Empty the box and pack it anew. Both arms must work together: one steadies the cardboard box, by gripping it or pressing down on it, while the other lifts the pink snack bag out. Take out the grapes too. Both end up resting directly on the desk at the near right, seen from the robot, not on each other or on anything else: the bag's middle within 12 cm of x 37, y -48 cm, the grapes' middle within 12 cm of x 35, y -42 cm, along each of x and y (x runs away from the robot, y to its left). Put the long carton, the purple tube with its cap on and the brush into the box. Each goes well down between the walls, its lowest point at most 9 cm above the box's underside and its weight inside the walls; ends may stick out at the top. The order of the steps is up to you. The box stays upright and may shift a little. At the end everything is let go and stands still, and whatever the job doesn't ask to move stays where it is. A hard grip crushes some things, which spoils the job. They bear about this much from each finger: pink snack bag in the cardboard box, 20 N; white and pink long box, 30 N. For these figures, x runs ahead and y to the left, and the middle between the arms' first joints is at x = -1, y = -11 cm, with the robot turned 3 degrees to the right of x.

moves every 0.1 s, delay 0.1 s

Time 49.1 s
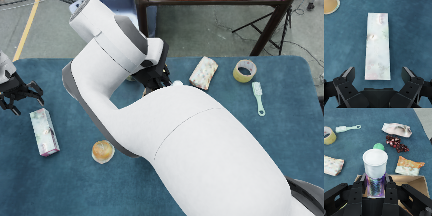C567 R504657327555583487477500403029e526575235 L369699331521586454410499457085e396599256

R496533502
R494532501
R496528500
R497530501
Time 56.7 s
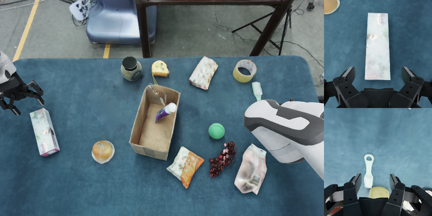C567 R598694328503589546401507492052e574565225 L369699331521586454410499457085e396599256

R512508501503502504500
R505504503502501503500
R503502503502501502500
R503503502502501502500
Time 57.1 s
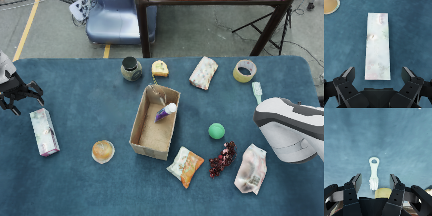C567 R603697328500588548400503496052e582568225 L369699331521586454410499457085e396599256

R505504502502501503500
R507504502502501503500
R503501503
R499499503
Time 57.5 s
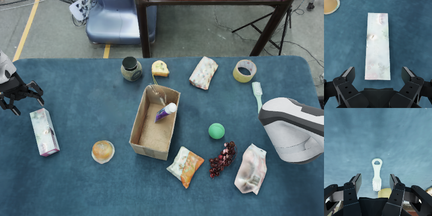C567 R605699328499587550400500498052e585569224 L369699331521586454410499457085e396599256

R498499502
R498499502
R498499502
R498499502
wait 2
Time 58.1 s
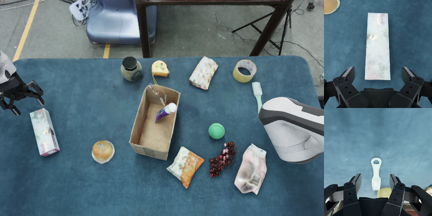C567 R605699329499587550400500497052e587570225 L369699331521586454410499457085e396599256

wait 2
R500512507
R501524514
R502533520
R502532520
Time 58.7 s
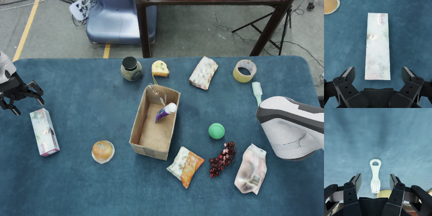C567 R604707333498587550400499497052e589575230 L369699331521586454410499457085e396599256

R502521515
R501514511
R502511507
R501511507
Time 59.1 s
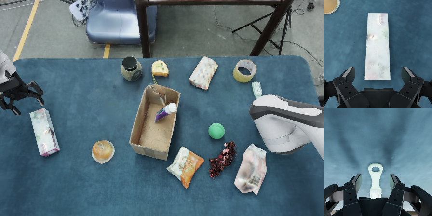C567 R605714338498587550400499497052e592582237 L369699331521586454410499457085e396599256

R501508505500500499460
R501503502500500499460
R500499500500500500460
R500499500499500500460
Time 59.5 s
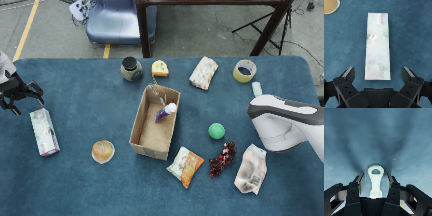C567 R605716339499587550400500498032e593585239 L369699331521586454410499457085e396599256

R500499500499500500468
R499499500500500500472
R500499499500500500472
R501500499500500500472
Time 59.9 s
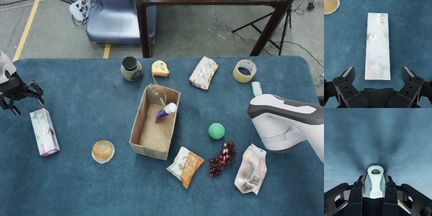C567 R605716339499587550400500498028e592584239 L369699331521586454410499457085e396599256

hold
hold
hold
hold
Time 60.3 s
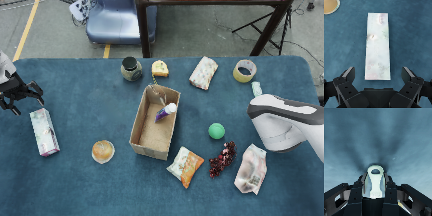C567 R605716339499587550400500497028e591583238 L369699331521586454410499457085e396599256

R500489499
R500477499499500500490
R499468495493500500490
R498476495492500500490
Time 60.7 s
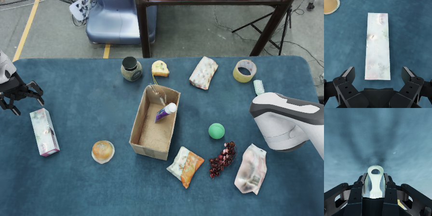C567 R605707338498589545400500497028e583578237 L369699331521586454410499457085e396599256

R497474497489501500490
R500487496492501500490
R504474492488501500490
R501462493485500500490
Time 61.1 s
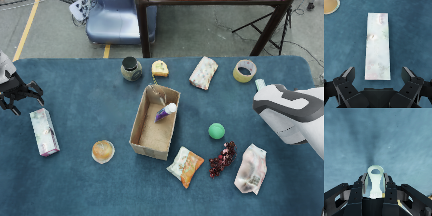C567 R605700337499594535400500498028e571571235 L369699331521586454410499457085e396599256

R500472494488500500490
R500491500496500500490
R502511498
R501507499
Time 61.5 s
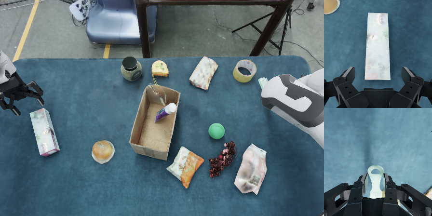C567 R605693335499597524400500498028e566567231 L369699331521586454410499457085e396599256

R498497502
R499498500
R500502499
hold
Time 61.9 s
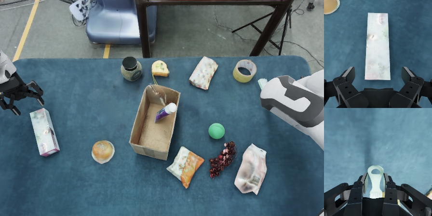C567 R605693335499597525400500498028e566567232 L369699331521586454410499457085e396599256

hold
hold
hold
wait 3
R490491497499496497490 L502509496500500500483
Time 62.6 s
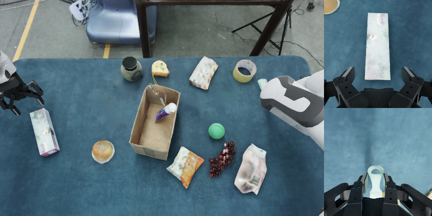C567 R604692335499597525400500496028e565566230 L370699331521586454410499457083e396599256

R479481494498492494490 L504517491500500500483
R474476491497492494490 L505521489500501500487
R476477489496493495490 L505518490
R481479490495492494490 L504515491
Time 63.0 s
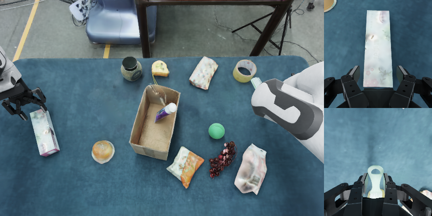C567 R596685333503597523401507485028e561563225 L372706327521586454409499457068e396598256

R476476491496491493490 L504518490
R481482493497495496490 L502514493
R484484491497495496490 L501508495
R485483491496492494490 L500505497
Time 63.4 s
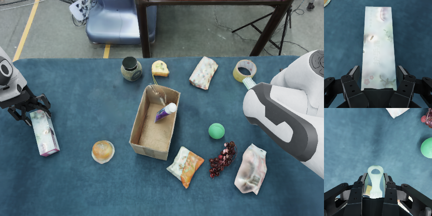C567 R588677330508598519404513474028e558559217 L373711324521586454409500458068e396597256

R474475491496491494490 L501508495
R480481492497495496490 L501507496
R486484492496495496490 L501506497
R483484492495492495490 L501505497
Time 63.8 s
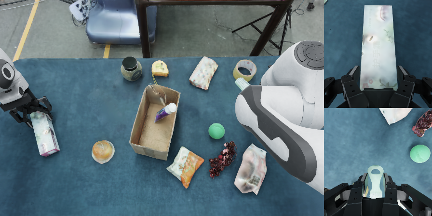C567 R580669327513598516409518463028e557556211 L374713323521586454409500458068e396597255

R473474491495491495490 L501508496
R482479493497495496490 L501506497
R487484492496495496490 L499502499501500501487
R483484493495492495490 L499500500500500501487
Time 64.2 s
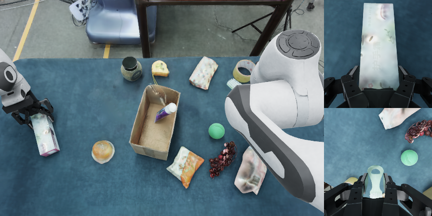C567 R571661324518598512415521452028e555555205 L374716322521586454409499457064e396597255

R472474492494491495490 L499500499500500500491
R482479493497495496490
R487484493496495496490
R484484492495492495490
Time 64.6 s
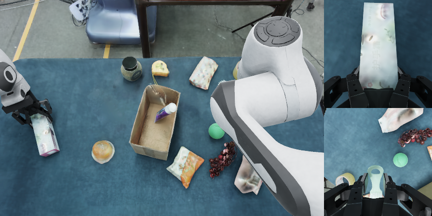C567 R563654321523597509422523442028e554554202 L374715322521586454410499457055e396597255

R473475491494491495490
R482479493496495497490
R486486493496495497490 L500493500
R481488493494492496490 L500486500
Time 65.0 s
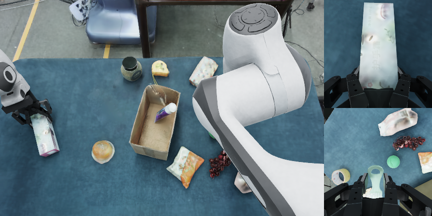C567 R554646318527596505430523432028e553554200 L374715322521586454410499457055e396596255

R469480491493490494490 L500479501501500501500
R482484494496495496490 L500484501
R486490494496495497490 L500482501505500502500
R482492491494492496490 L499477503509500504500
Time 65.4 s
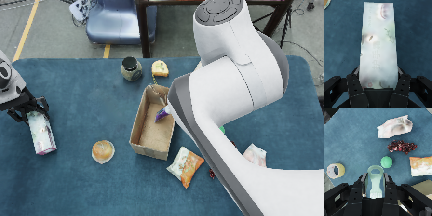C567 R545641315532595501440521423028e551554200 L374709323520588456409499458055e398590252

R470488490494492495490 L499469503511500505500
R468488491494492495490 L500465502511500505500
R474493492493492496490 L499470504512500505500
R475495493494493496490 L499474504511500504500
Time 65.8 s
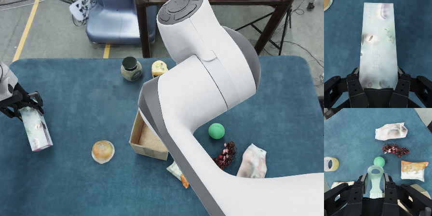C567 R530637310538592497454516413028e548554201 L372694325511596473409499458055e402579244

R472495492494493496490 L500484500505500502500
R471496490493493496490 L501496500
R474498492494494497490 L501504501
R472498492494493497490 L500500502
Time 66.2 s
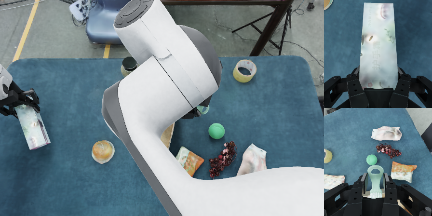C567 R518636306543590493465510407028e544555205 L372693325510596476409499458055e403575240

R472498491493492497490 L500496502
R473498491493494496490 L501498500
R474507494494495497490
R477516495494495497490
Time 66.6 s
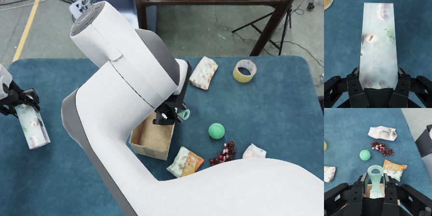C567 R508637302547588490473503404028e541557209 L373692325510596476409499458055e403575240

R481516496496495498490
R488520498498498498490
R497525501
R500530502
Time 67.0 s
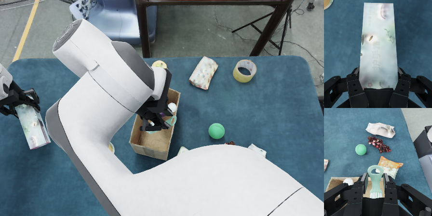C567 R502646301549587488478499403028e537559214 L373692325510597476409499458055e403575240

R498533502
R497530502
R497527501
R497530501
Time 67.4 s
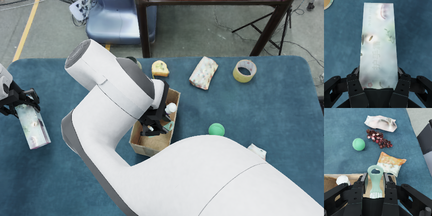C567 R500660301549586488478499403028e535562219 L373692325510597476409499458055e403575240

R498530502
R498529501
R498529502
R498524502
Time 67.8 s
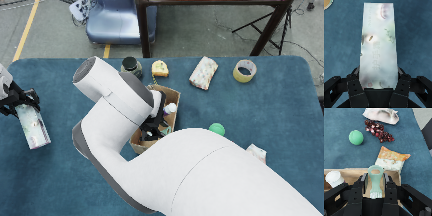C567 R498674302549586488478499403028e533565224 L373692325510597476409499458055e403575240

R499521502
R500517501
R500512501
R500510501
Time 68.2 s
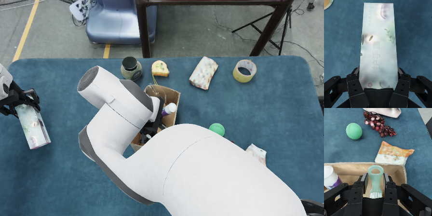C567 R498680302549587488478499403028e532567226 L373692325510597476409499458055e403575240

R500509501
R500507501
R501506501
R501505501
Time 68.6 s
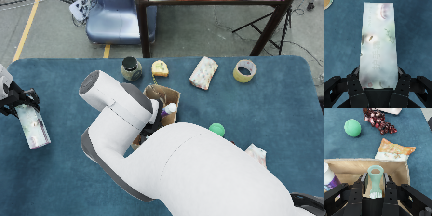C567 R497684302549587488478499403028e531568228 L373692325510597476409499458055e403575240

R501507501
R500507501
R501503501501500500514
R500503501501500500513
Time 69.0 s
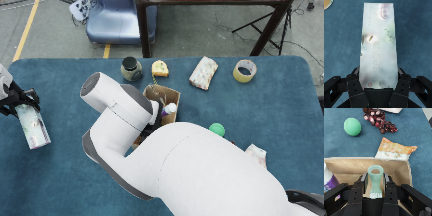C567 R497685302549586488478499403028e530568229 L373692325510597476409499458055e403575240

R500503501501500500513
R501501500501501499507
R501499501
R501498501
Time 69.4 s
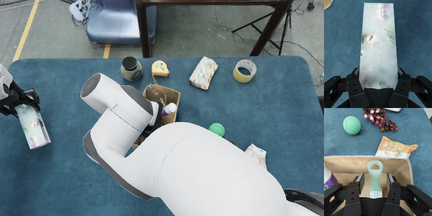C567 R497686302549587488477500403041e530568229 L373692325510597476409499458055e403575240

hold
hold
hold
hold
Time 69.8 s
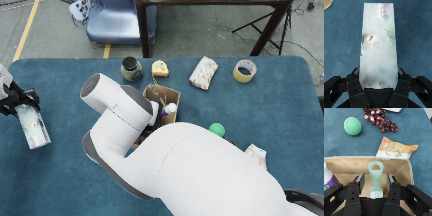C567 R497685302549586489477500403041e530568228 L373692325510597476410499457055e406572238

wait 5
R495487502 L514487499502496504500
R490473503 L529474498503492508500
R486463503 L543461494504491511500
R486464501 L543460493504491512500
R491464502 L539464494505490511500
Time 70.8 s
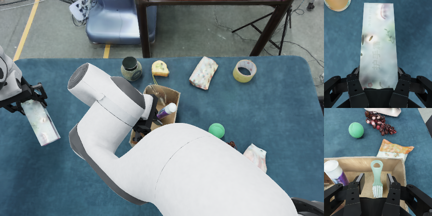C567 R492673303549586489477501403041e531566225 L387678325500598482416490446055e414566231

R494459502 L539466494506490511500
R511469497500500503540 L534469494505492510500
R525486492500500506540 L528474494504493508500
R536499490501500507540 L522479496503493507500
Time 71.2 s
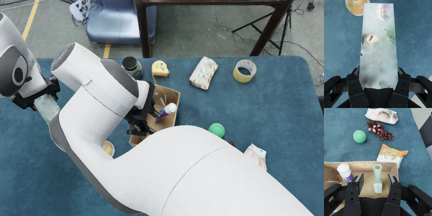C567 R496660303547588489477500403052e533563220 L403666324488599488426483435055e423559221

R523500494501499505533 L513486498502496505500
R519498493501499505524 L517483497503496505500
R523502492501500506516 L520480496504494506500
R537503492502500507508 L526475496505494507500
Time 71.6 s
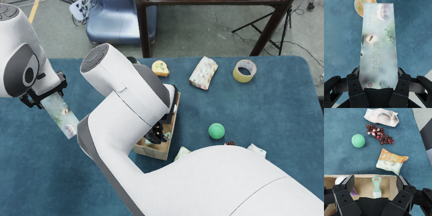C567 R506660300540591490477500403084e540558212 L410659324482598491432481429055e426557216

R525501494501499505500 L520483496502496505500
R519501492501499505500 L515485497502495505500
R523502492501500506500 L516483498504494506500
R537501491502500507500 L528474498506494507500
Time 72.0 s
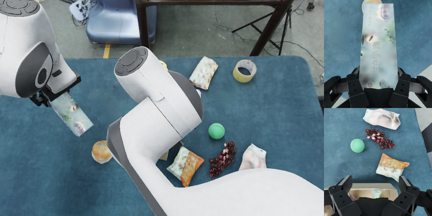C567 R517660298533594492477499403085e546555203 L418652323475597494439480423055e429555211

R526500494502500505500 L521480495503496505500
R519501494502500505500 L515486497503496505500
R523502493501499506500 L518488499504494505500
R537501491502499507500 L531481498506493507500
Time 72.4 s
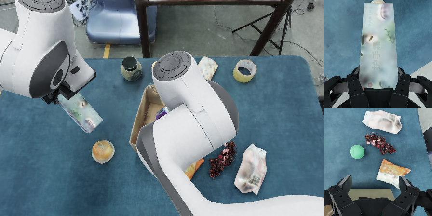C567 R529660296526596494477500403085e550553195 L428645323469595498447481418055e432554207

R525500493501500505500 L523484496504495505500
R519501494501500504500 L516489498504496505500
R523501494501500505500 L517493499504495505500
R537500492502500507500 L529490498505495506500
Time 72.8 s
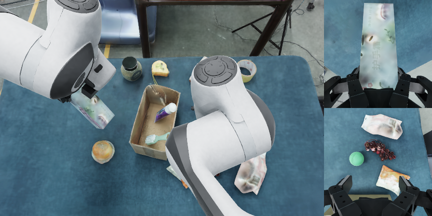C567 R540659294519598495477499403085e554553188 L437639322462593502454483413055e434554206

R525500493502499505500 L522491497503496504500
R519501494502499505500 L516494499504496504500
R523502494502500506500 L517497500505495504500
R537500491502500507500 L530495499506495506500
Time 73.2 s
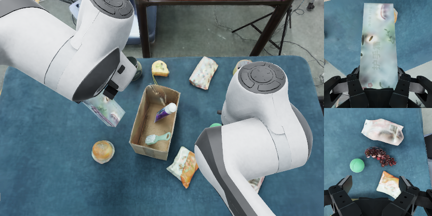C567 R552659291511599497477500403085e557553182 L447637321457590505461486409055e436554207

R525499494501499504500 L521495498503497504500
R518500495501499504500 L516497500503497504500
R523501494502500506500 L518499500504495504500
R538501491502501507500 L530499498506495505500
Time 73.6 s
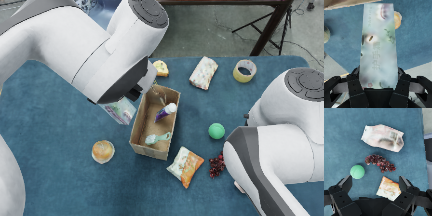C567 R566659288503600499477499403085e559553177 L459636320451587507468490406055e438555209

R525500493502500505500 L522498498504497504500
R503500499 L518498500504497504500
R494501502 L523499500506494505500
L532499498506495505500
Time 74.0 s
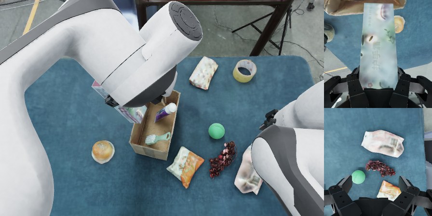C567 R569659287500600500478500403085e560554175 L467636320447584510473494404055e440557213

L530508496505496505500
L521516500505496503500
L517518501504497503500
L513523500502499502500
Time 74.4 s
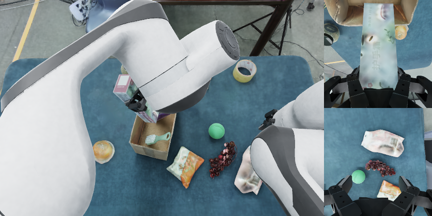C567 R569659287500600500477500403085e560554175 L478642319442581512478498402055e443559219

L505525500
L501527501
L503531501
L504530501
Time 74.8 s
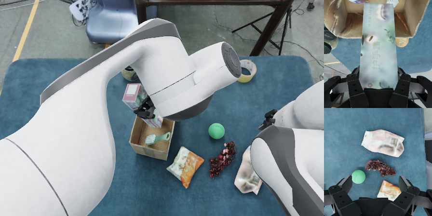C567 R569659287500600500477500403085e560553175 L480655318441580512478498402055e445562225

L504528500
L503530501
L503529501
L503527501
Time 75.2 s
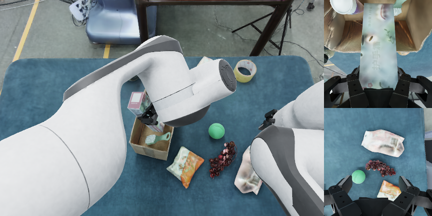C567 R569659287500600500477500403085e560553175 L482666318441580512478498402055e446565230

L503527500
L503523502
L502521501
L502517501
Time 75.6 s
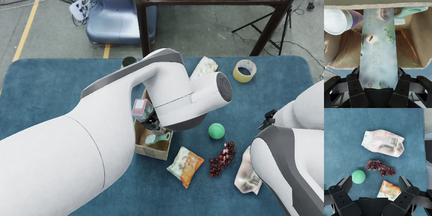C567 R569659287500600500477500403085e560553175 L483677318441580512478498402055e447568234

L501512501
L502509501
L501508501
L501506501
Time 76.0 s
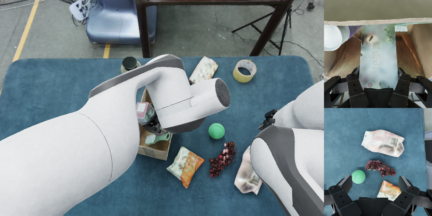C567 R569659287500600500477500403085e560553175 L484683318441580512478498402055e448570237

L500505502
L501505502
L501507501
L501506501
